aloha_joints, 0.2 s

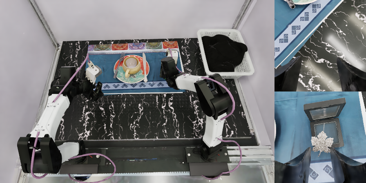R joints 25 111 62 11 22 19, 463 -147 67, 83 -2 -56, -6 -100 -4, 32. L joints -2 67 50 -32 33 30, 286 216 169, 53 -57 -63, -72 -70 3, 61. Camera -196 4 982, 50 2 -87, -1 -100 -3
[-0.034, 1.167, 0.866, -0.566, 0.583, 0.520, 0.72, 0.433, 1.929, 1.081, 0.195, 0.378, 0.330, 0.38]

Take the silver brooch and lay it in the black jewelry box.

[-0.086, 1.257, 0.888, -0.494, 0.736, 0.597, 0.71, 0.452, 1.813, 0.977, 0.281, 0.227, 0.213, 0.24]
